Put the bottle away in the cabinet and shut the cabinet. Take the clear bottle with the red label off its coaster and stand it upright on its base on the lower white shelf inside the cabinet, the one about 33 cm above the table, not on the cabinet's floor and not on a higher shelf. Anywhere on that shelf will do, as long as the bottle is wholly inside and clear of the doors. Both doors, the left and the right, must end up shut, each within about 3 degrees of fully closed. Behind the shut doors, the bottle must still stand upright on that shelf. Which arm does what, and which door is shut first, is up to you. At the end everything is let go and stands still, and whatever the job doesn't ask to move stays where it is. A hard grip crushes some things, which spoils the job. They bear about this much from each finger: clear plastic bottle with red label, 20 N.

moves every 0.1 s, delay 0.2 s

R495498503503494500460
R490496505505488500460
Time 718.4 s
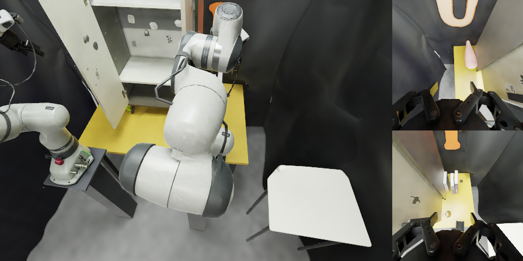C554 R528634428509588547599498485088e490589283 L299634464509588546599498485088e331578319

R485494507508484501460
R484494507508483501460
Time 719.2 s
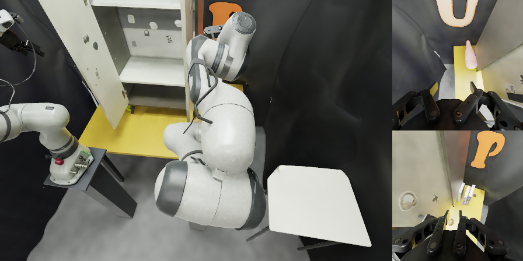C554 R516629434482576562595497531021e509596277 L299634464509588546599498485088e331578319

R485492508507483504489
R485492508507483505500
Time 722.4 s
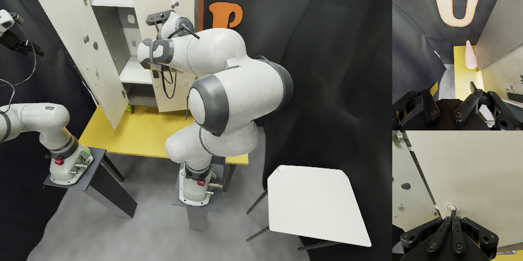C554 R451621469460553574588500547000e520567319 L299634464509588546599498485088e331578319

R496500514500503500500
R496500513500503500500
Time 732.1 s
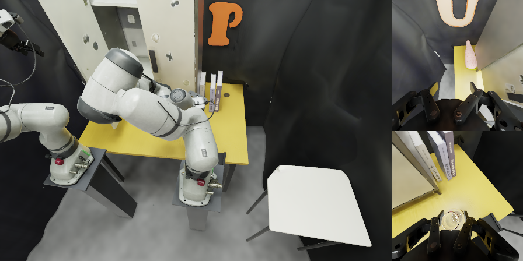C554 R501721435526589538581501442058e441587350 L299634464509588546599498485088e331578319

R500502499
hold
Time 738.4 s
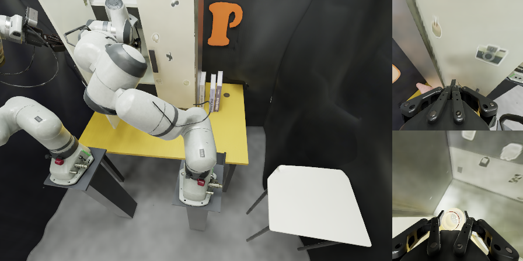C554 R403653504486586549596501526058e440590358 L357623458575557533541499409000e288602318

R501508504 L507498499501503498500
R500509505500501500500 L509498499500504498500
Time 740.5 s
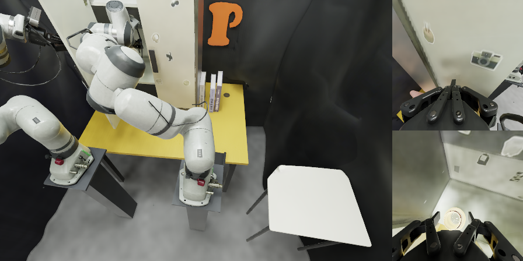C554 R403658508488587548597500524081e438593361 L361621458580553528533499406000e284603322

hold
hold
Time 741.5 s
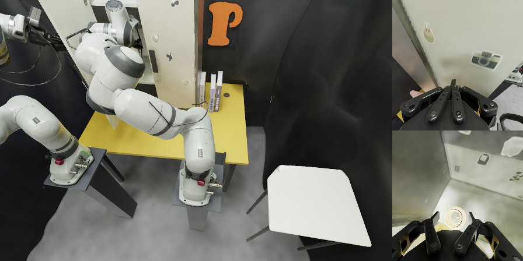C554 R402656503488587548597500524081e438591356 L361621458580553528533499406000e284603322

R501497473
R498495467
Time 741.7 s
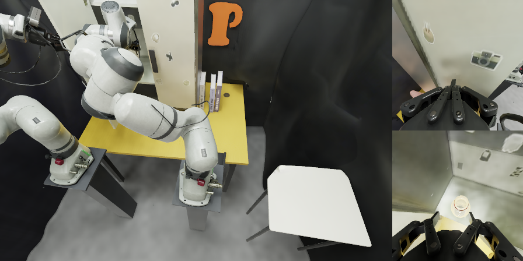C554 R402656498488587548597500524081e439589351 L361621458580553528533499406000e284603322

R497495464
R501496467
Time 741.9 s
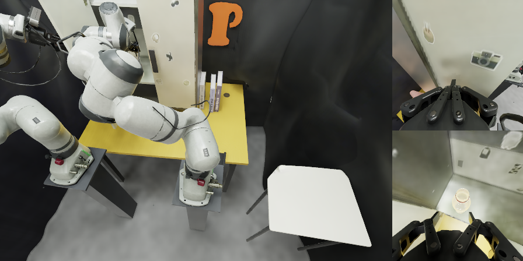C554 R400654490488587548597500524081e440588345 L361621458580553528533499406000e284603322

R501495465
R500496476
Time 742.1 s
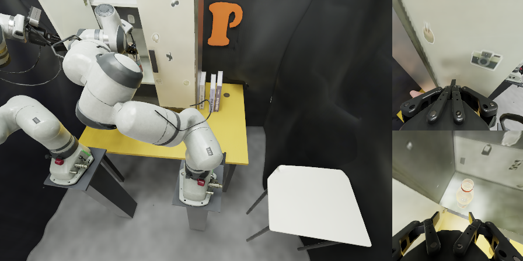C554 R400654484488587548597500524081e441587339 L361621458580553528533499406000e284603322

R506493477
R513489477
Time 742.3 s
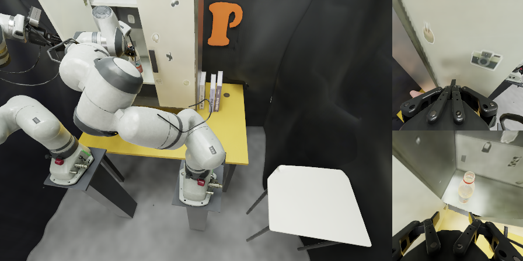C554 R399652477488587548597500524081e443586333 L361621458580553528533499406000e284603322

R514485468
R507491476
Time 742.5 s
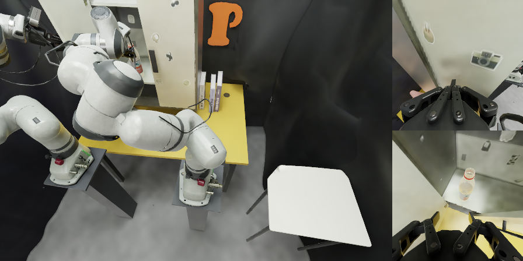C554 R402650473488587548597500523081e445585328 L361621458580553528533499406000e284603322

R519486479
R532477476500502499500
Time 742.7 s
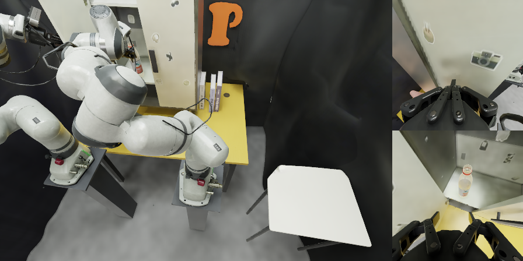C554 R403647466487587548597501524081e447584323 L361621458580553528533499406000e284603322

R539467465
R536468463
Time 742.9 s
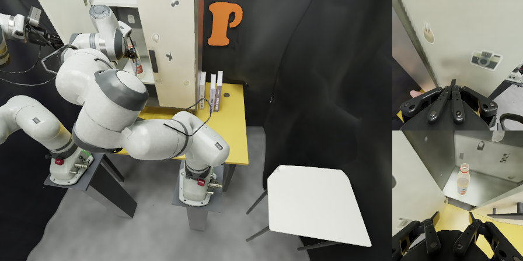C554 R410643463489587548597500522081e450584317 L361621458580553528533499406000e284603322

R538471468
R539471470501501500500
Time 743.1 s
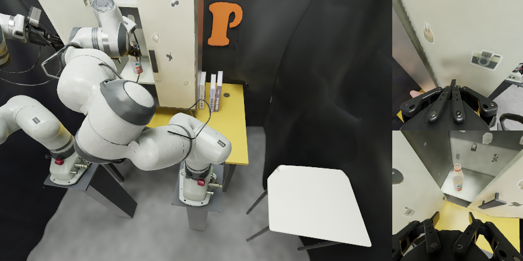C554 R417636455489587548597500522081e455585309 L361621458580553528533499406000e284603322

R537471470
R534473470
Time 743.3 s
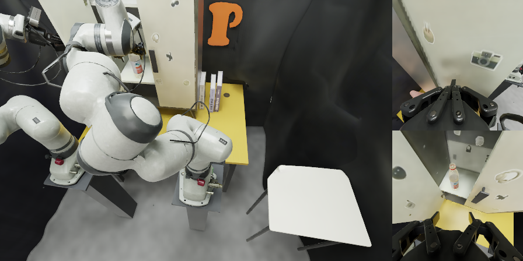C554 R425630450489587549598500522081e458587301 L361621458580553528533499406000e284603322

R519485483
R506496495
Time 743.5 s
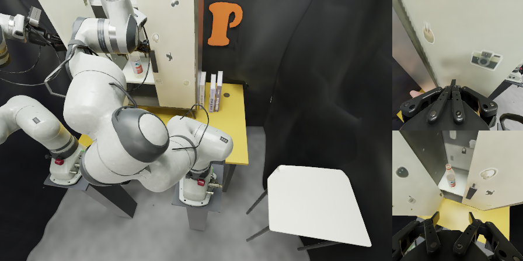C554 R432624443489586549598500521081e461589296 L361621458580553528533499406000e284603322

R500503503
R501501503
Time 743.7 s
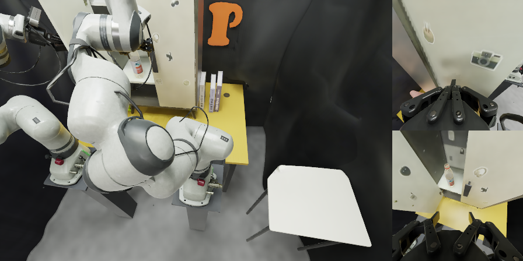C554 R434623441489587549598501522081e462590294 L361621458580553528533499406000e284603322

hold
hold
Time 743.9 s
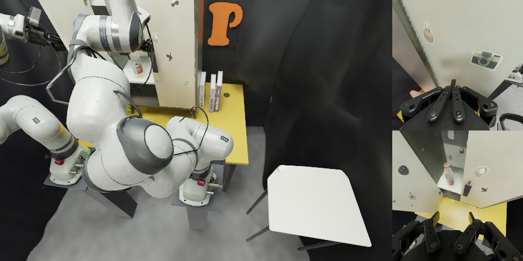C554 R434623442489587549598500521081e462590294 L361621458580553528533499406000e284603322

hold
L508501498
L515501496500498500500
L520502495501497500500
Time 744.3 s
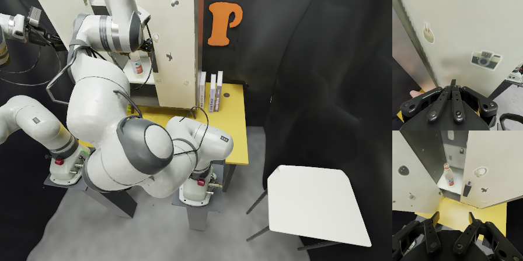C554 R434623442489586549598500522081e462590294 L362621457580553527533499406000e284602322

L519501495501497500500
L523500493500494499500
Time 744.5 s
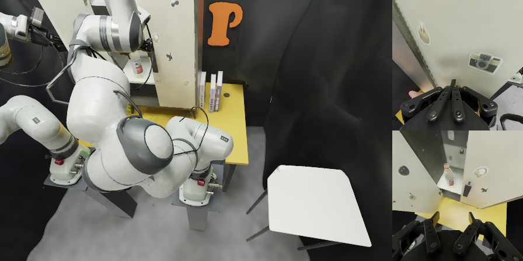C554 R434623442489586549598500522081e462590294 L366621457579554529535500406000e285603321

L531500493500492499500
L537500494501490500500
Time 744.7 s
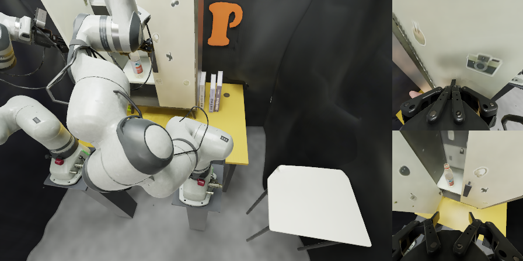C554 R434623442489586549598500522081e462590294 L370621456578554531538499407000e286603320

L538501496500490500500
L528499499500492500500
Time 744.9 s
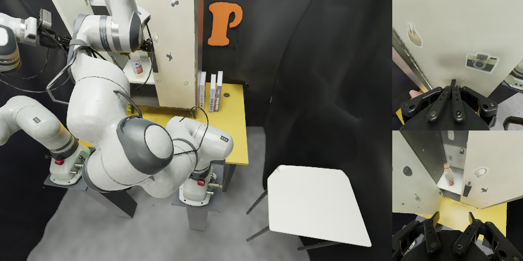C554 R434623442489586549598500522081e462590294 L377622454576554537544500410000e287603318

L528499503500493499500
L531498507500492499500
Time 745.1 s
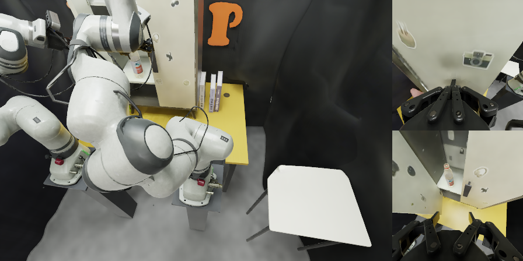C554 R434623442489586549598500522081e462590294 L384622454573554542550500413000e289601318

L530499506501493500500
L530499509500492500500
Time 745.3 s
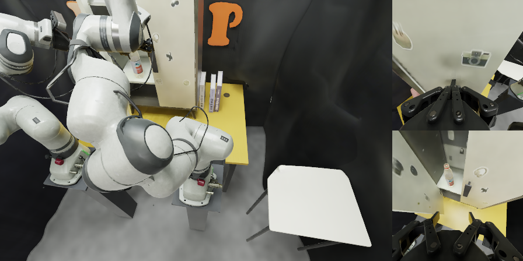C554 R434623442489586549598500522081e462590294 L389622455571554546555500416000e290597320

L528498513500491499500
L527499512501492500500
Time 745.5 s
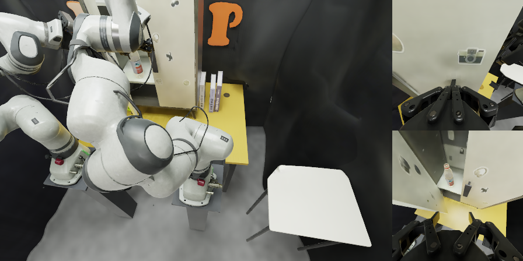C554 R434623442489586549598500522081e462590294 L395622457568554549559499419000e293591324

L528498515501493499500
L525497519500492499500
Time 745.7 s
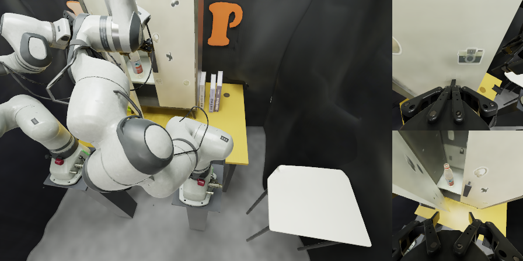C554 R434623442489586549598500522081e462590294 L401622460564554554564500423000e296586327

L522498518500493499500e532473517
L522498521500493500500
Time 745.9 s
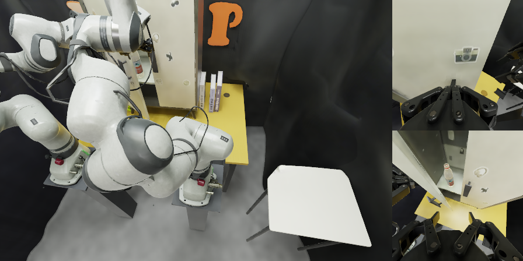C554 R434623442489586549598500522081e462590294 L405622464562554557568500427000e302579332

L516497521501492500500
L517497521501493500500
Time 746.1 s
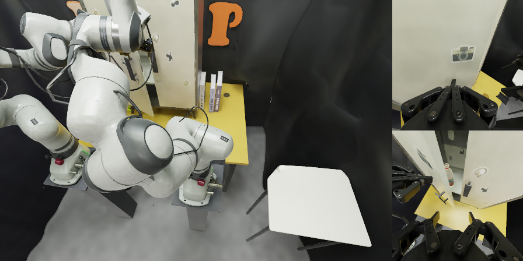C554 R434623442489586549598500522081e462590294 L410622468559554560571499430000e309573336

L511497512501496499500
L506497510501497499500
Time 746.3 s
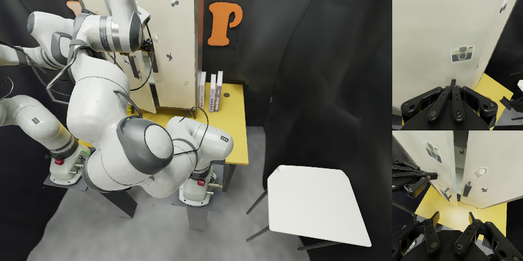C554 R434623442489586549598500522081e462590294 L413622472555554563575500434000e316570339

L504497510500497500500
L508498512500497500500
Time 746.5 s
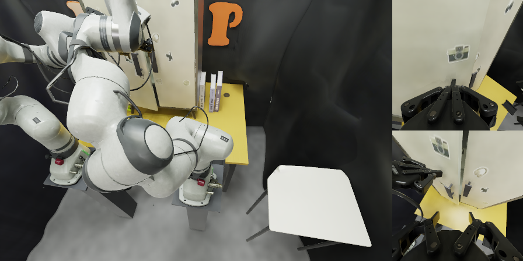C554 R434623442489586549598500522081e462590294 L414622474555554564576500435000e319568341

L507497511500497500500
L504497507
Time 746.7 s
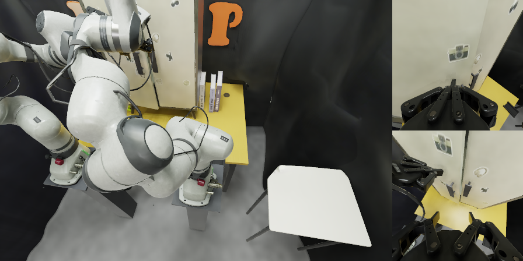C554 R434623442489586549598500522081e462590294 L416622477553554565578500437000e322567342

L503498506501498500500
L504498506501498499500
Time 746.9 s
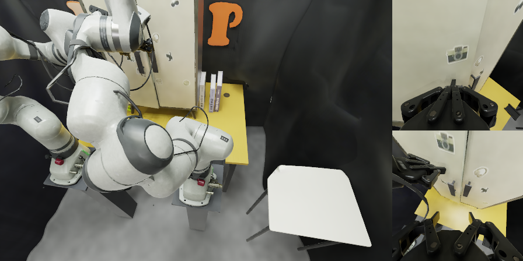C554 R434623442489586549598500522081e462590294 L417622478552554566579500438000e324566344

L504498507
L504497506501498500500
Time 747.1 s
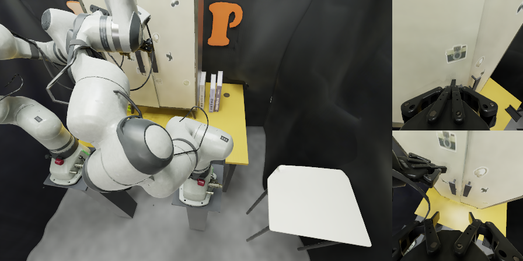C554 R434623442489586549598500522081e462590294 L417622479551554567580500439000e326565344

L503496503
L502497501
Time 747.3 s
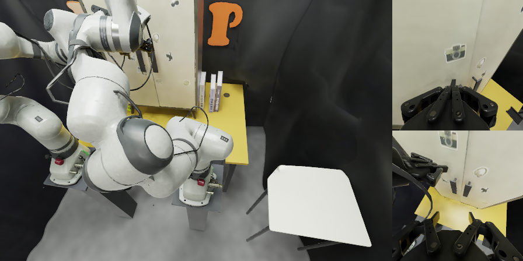C554 R434623442489586549598500522081e462590294 L418622481551554567580500440000e328565345

L501498499
hold
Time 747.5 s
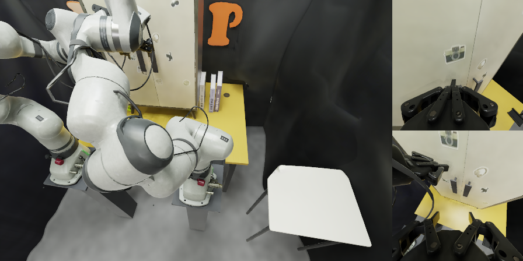C554 R434623442489586549598500522081e462590294 L418622481550554568581500441000e329565345

hold
hold
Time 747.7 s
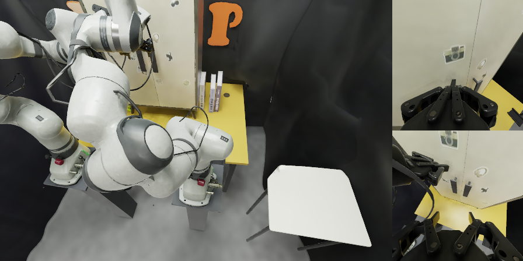C554 R434623442489586549598500522081e462590294 L418622481550554568581500441000e329565345

hold
hold
hold
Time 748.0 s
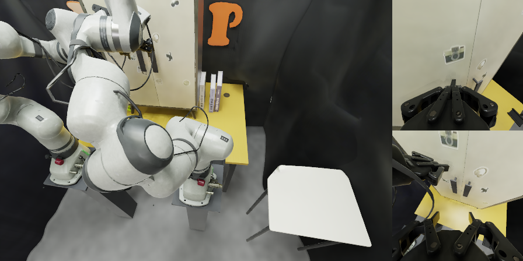C554 R434623442489586549598500522081e462590294 L419622481550554568581500441000e329565345

hold
hold
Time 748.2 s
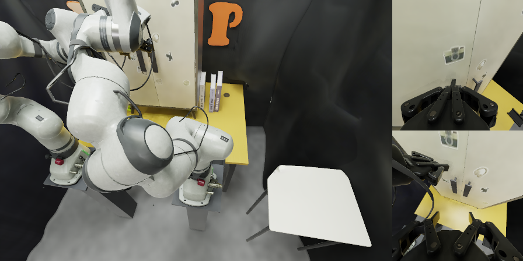C554 R434623442489586549598500522081e462590294 L419622481550554568581500441000e328565344

L495490488
L491481476
L488474465499500500540
L488475465499500500540
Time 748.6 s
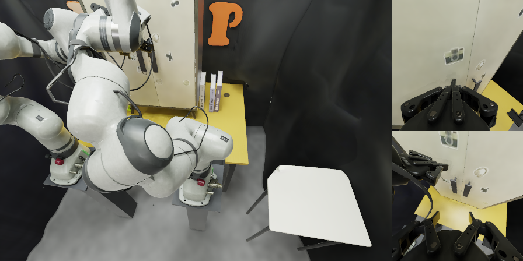C554 R434623442489586549598500522081e462590294 L417617477551553568580500441000e326568338

L493487482500500501540
L498498496500499501540
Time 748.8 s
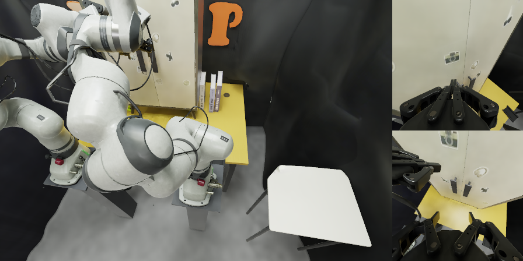C554 R434623442489586549598500522081e462590294 L415612469551553568580499440014e323573328

L501505504500499501540
L502500502500500500540
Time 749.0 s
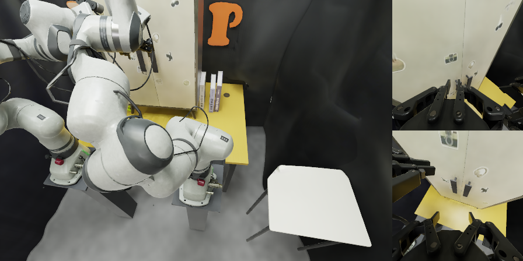C554 R434623442489586549598500522081e462590294 L414611467550553568581500441033e322575325

L500499500500500500540
L500499500500500500536
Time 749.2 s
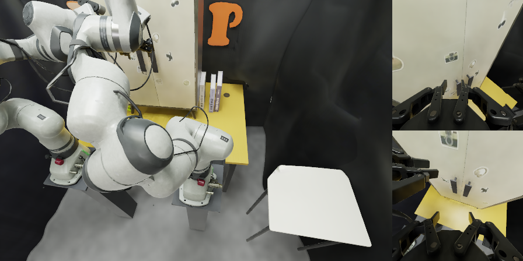C554 R434623442489586549598500522081e462590294 L414611468550553568581500441053e323575326

L501500500500500500526
L501500500500500500516
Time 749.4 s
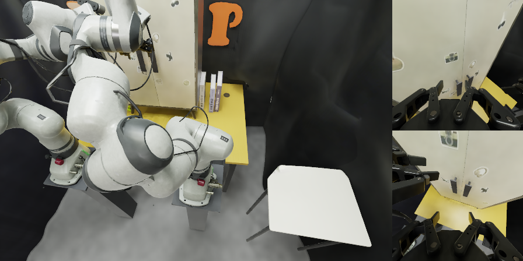C554 R434623442489586549598500522081e462590294 L414611468550553568581500441073e323575326

L500500500500500500507
hold
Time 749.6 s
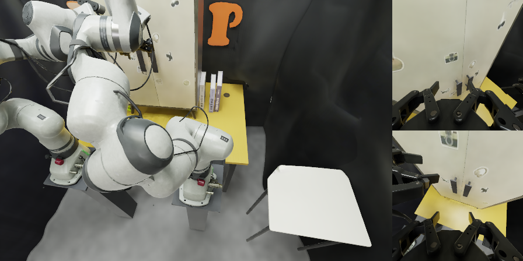C554 R434623442489586549598500522081e462590294 L414611468550553568581500441089e323575326

hold
hold
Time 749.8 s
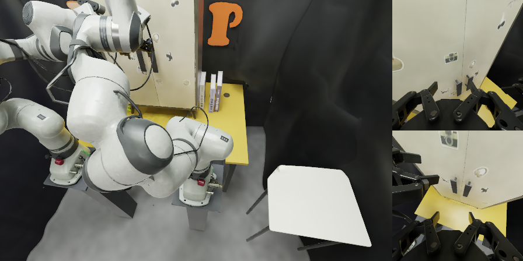C554 R434623442489586549598500522081e462590294 L414611468550553568581500441088e323575326

hold
hold
